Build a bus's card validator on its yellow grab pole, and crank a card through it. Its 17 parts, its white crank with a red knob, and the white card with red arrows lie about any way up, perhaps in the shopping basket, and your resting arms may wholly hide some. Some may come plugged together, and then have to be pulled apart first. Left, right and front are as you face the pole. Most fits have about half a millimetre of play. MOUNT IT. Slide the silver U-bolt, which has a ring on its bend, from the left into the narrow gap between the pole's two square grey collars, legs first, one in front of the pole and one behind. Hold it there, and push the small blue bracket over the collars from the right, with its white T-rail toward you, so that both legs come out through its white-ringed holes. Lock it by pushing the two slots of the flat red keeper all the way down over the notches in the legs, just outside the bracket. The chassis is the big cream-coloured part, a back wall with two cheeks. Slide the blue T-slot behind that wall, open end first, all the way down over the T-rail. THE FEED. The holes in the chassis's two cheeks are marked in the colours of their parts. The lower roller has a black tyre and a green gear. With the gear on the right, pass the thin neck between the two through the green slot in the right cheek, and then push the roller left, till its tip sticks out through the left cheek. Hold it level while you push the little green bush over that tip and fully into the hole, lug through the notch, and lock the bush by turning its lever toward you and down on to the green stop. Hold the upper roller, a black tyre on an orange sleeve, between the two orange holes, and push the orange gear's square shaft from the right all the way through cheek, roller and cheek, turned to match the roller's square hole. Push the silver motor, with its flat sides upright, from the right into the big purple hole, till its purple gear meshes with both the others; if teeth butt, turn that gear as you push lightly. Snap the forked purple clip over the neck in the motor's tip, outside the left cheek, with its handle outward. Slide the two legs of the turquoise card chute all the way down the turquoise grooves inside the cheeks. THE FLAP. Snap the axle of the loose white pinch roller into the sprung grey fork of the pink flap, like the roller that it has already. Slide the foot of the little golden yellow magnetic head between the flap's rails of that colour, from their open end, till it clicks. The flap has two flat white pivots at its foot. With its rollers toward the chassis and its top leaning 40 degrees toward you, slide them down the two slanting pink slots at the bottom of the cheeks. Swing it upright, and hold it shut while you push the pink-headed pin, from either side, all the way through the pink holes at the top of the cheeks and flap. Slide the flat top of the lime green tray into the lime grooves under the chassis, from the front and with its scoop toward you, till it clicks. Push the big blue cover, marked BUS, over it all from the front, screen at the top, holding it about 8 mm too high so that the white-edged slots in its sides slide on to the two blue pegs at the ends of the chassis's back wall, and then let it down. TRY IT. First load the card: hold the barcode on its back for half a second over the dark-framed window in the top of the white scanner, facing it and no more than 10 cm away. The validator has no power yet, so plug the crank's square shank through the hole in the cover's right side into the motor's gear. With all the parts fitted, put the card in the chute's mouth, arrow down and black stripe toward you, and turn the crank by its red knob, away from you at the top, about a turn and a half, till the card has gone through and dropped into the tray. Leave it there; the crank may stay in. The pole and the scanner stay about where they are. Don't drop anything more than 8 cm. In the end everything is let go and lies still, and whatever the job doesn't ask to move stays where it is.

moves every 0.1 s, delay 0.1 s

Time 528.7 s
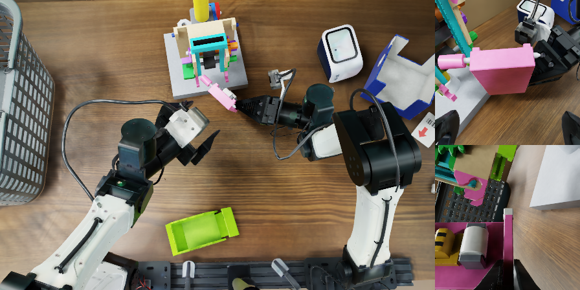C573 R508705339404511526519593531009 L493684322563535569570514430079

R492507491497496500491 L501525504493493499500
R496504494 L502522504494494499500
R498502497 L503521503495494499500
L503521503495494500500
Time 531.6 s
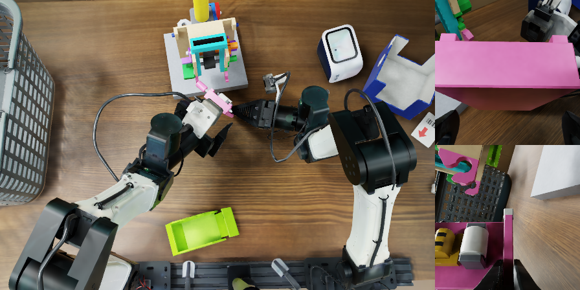C573 R506707337403512522518594530009 L500697329559541570575506434079

L506489511503500499500
L504488510503500499500
L503488509503500498500
L503489509503500499500
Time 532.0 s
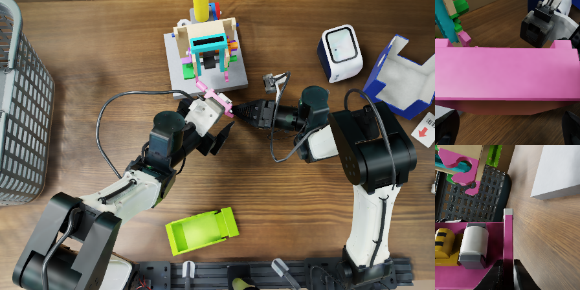C573 R506707337403512522518594530009 L500697330559540570575506434079

L503489508
L502491507
L501495504
L500498502
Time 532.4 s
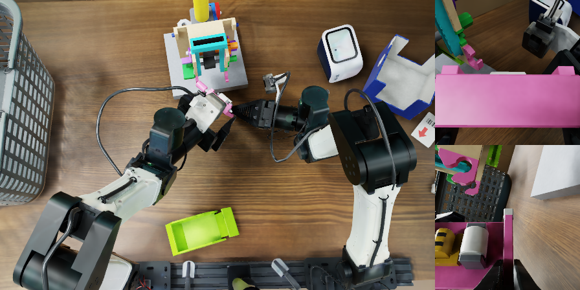C573 R506707337403512522518594530009 L501694332559538571575507434079

hold
hold
hold
hold
L498502500500499501490
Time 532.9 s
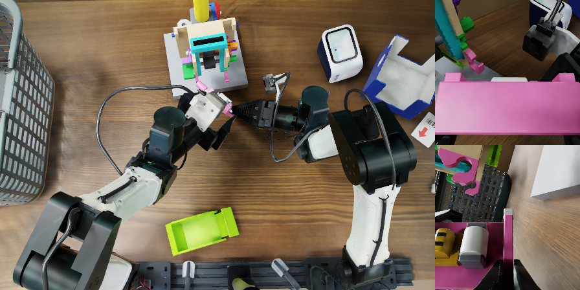C573 R506707337403512522518594530009 L501694332559538571575507434079

L498502500501499501490
L498502500501499501460
L499503500501499501460
L499502499501500501460
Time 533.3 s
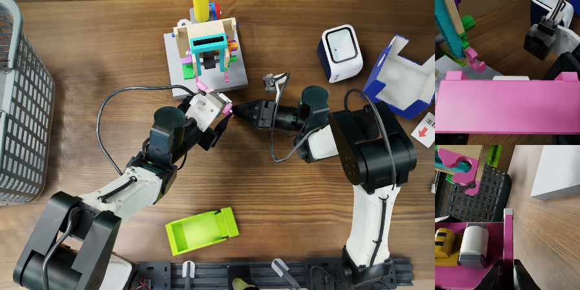C573 R506707337403512522518594530009 L501694332559538571575507434061

L499502499501500501460
L499502499501500501460
L499502499
L499502499
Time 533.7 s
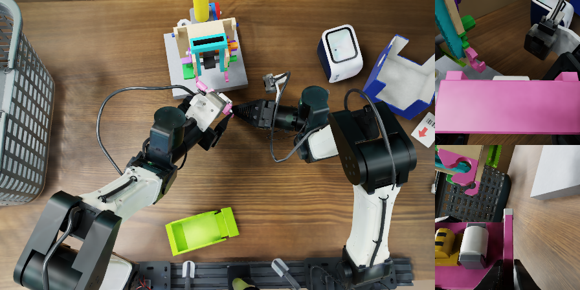C573 R506707337403512523518594530009 L501694332559538572575507434061

L499502499
L499502499
L499502499
L499502499
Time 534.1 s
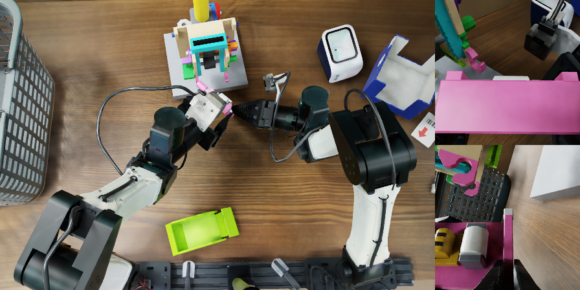C573 R506707337403512523518594530009 L501694332559538572575508434061

L499501499
L499501499
L499501499
L499501499
L499501499
hold
L499501499
R500500500500500500514
R500500500500500500510
R500500500500500500507
L502496500
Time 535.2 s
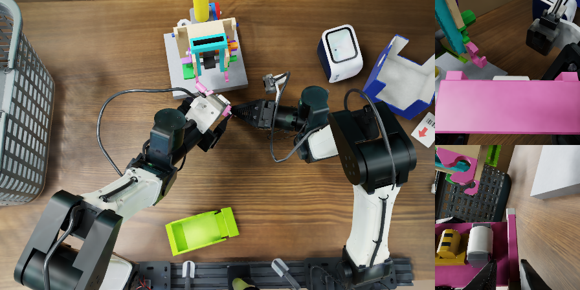C573 R506707336403512522518594529019 L500695332557539572575511435061

L502496500
L502496500
R507499500 L502497500
R514498498 L502497500
R514498498 L501497501
R517496497 L501497501
R518494500 L501497501
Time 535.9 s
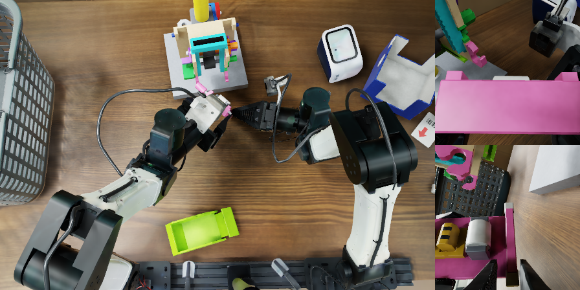C573 R507708335403512521518595527019 L500695332557539572575510435061

R519492500503501500500 L501496501
R517490501505501500500 L501496501
R515489501505501500500 L502496501
R515490501505501500500 L502496501
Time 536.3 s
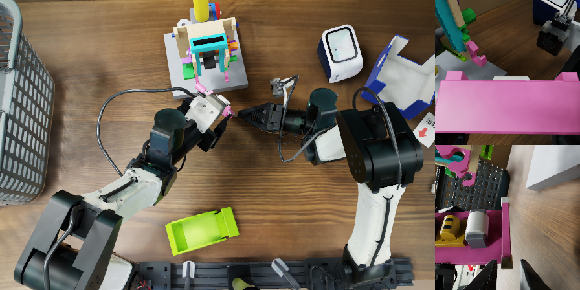C573 R511709334403512520517595527019 L500695332557539572576509435061

R515490501504502500500 L502497501
R515490501504502500500 L501497501
R511490502504502500500 L501497501
R509491503504501500500 L501497501
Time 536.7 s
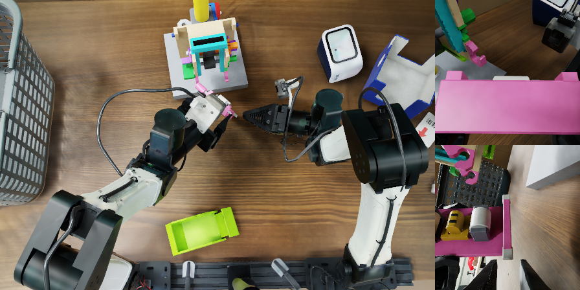C573 R514708333403512521517595527019 L501695332558539572575509435061

R507492503504501499500 L501497501
R507491504504502499500 L501497501
R507490505506502500500 L501497501
R507490505506502500500 L501497501
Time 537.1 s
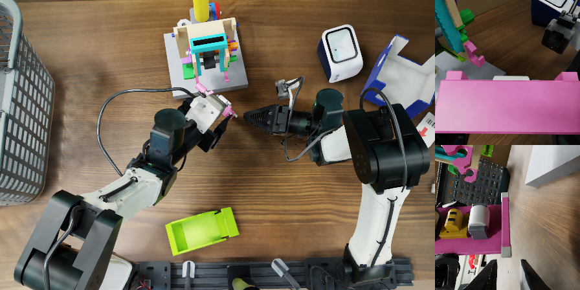C573 R514708333403512520517595527019 L501695332558539572575509435061

R506493504504502500500 L500497501
R503496501 L500498501
R501498500
hold
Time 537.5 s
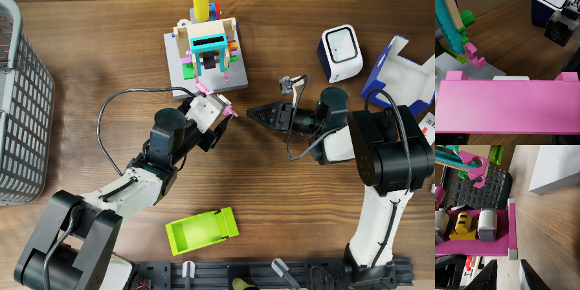C573 R515706334403511522517594530019 L501695332558539572575509435061

hold
hold
R501496497502499498511 L501500494503502507490
R501493492504498496511 L503502487506505513490
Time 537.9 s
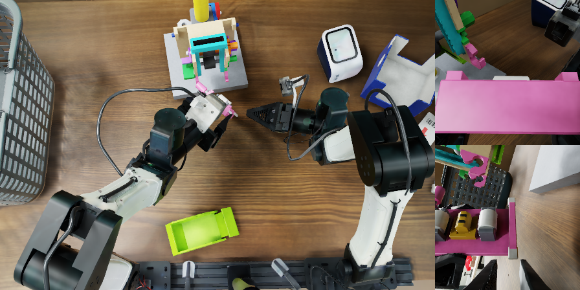C573 R515706334403512522518594529023 L501695332558539572575509434061

R501489488507497495506 L504504482508507519490
R500488486510496495500 L503509480509508522490
R499490484510496495500 L499514479509508525490
R499491482510495496500 L496517478509508526490
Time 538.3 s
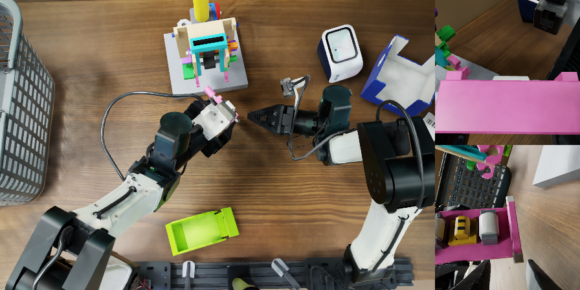C573 R516702330403516520522591534029 L504693326558542569565527429061

R498491481509495496500 L494519476509508526490
R498492480509494496500 L493521475509508526490
R498492479509494496500 L492523475508509527490
R498492479509494496500 L491523476508509527490
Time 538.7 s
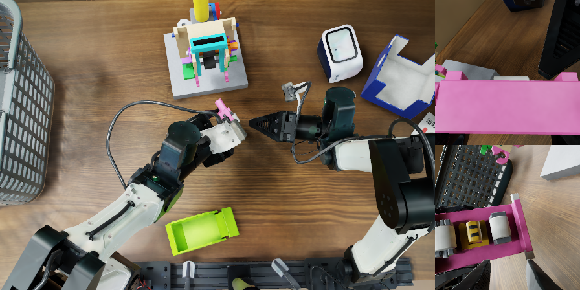C573 R517698324404519518525588541029 L505694320556547568550547427061

R497493479509494497500 L489522476508509527490
R496493478509493497500 L488522476508510526490
R496495477507493497500 L488523477508510526490
R495496476507493497500 L487523477508510526490
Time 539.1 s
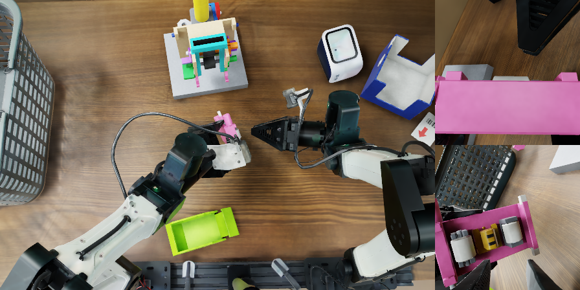C573 R517696318404522516527583548029 L505695313553553567530562428061

R494495476508493497500 L487524476507511527490
R493497475507493497500 L485523477507511527490
R494497476507493498500 L485522478508511526490
R494498476506493498500 L484523478508511526490
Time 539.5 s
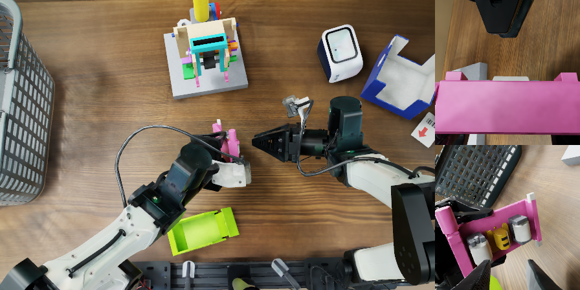C573 R517693311404524513527579556029 L503697307549558565506572431061

R494499475505493497500 L483524478507512527490
R493499475505493497500 L482524479507512527490
R494500476506493497500 L482522480508512526490
R494501476505493497500 L482522480508512526490
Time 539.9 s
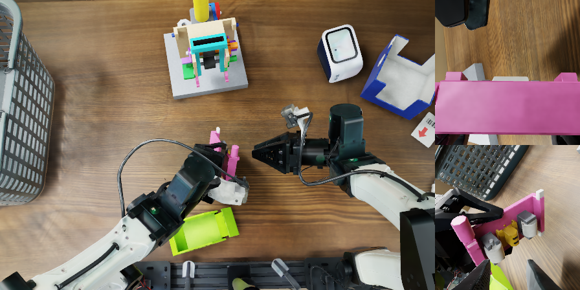C573 R517691304404526510526575561029 L501699301546562564482577439061

R494502476505494497500 L481523480507513527490
R494502476505494497500 L480523481507513527490
R494503476504494497500 L479523482507513527490
R493504477504494497500 L479523482507513527490
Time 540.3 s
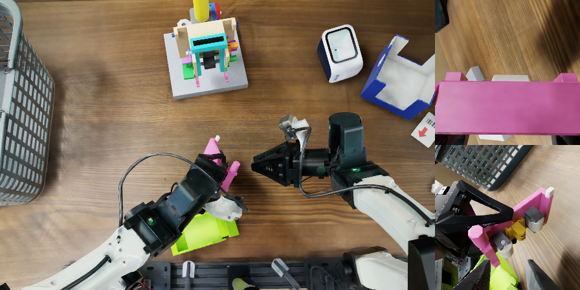C573 R516690297404527507525570567029 L498701295542565563458576450061

R494504484503495497500 L482521487505509521490
R494505485502496497500 L483520489504508519490
R494505485501496497500 L482521489504507519490
R494505484501496498500 L482522487503508519490
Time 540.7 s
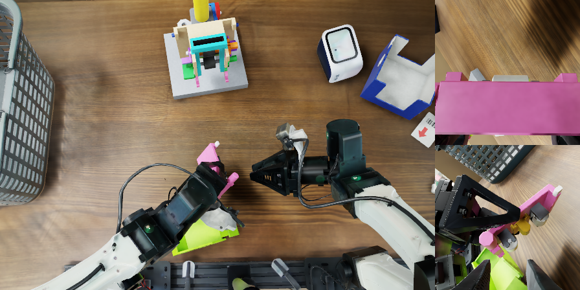C573 R515689292404529505523566572029 L496702293539567564443571460061

R495505488500497498500 L483521490502505516490
R495506489499498498500 L486519493501503513490
R494505490499498498500 L487519494499501510490
R493505489499497498500 L487520494498500509490
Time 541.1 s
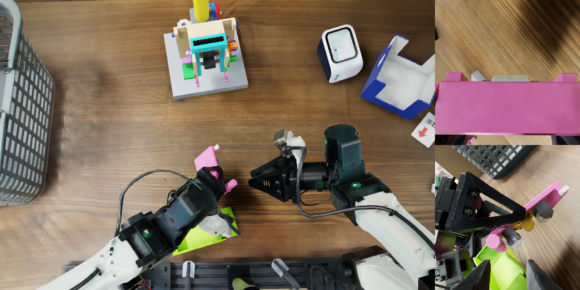C573 R514690289405530504522563574029 L495702291537567564436568465061

R493504489499497498500 L488519495498500508490
R494504490498498498500 L488519495498499508490
R495505492498499498500 L490516496498499507490
R496505495497499498500 L494511497499499505490
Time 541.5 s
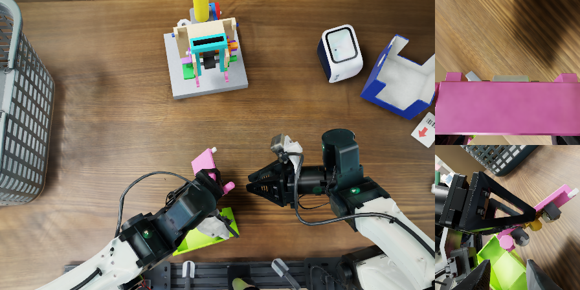C573 R513689287405530503522561577029 L493706290534570563433565464061

R497505496496499499500 L497506499
R497505496495499499500 L498503499
R497505496495499499500
R497505496495499499500
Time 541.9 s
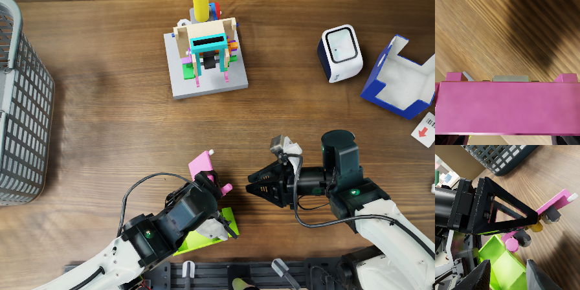C573 R513689287405530503522560577029 L492707290532571563431563464061

R498505497496499499500
R498504498496500499500
R499503499
hold
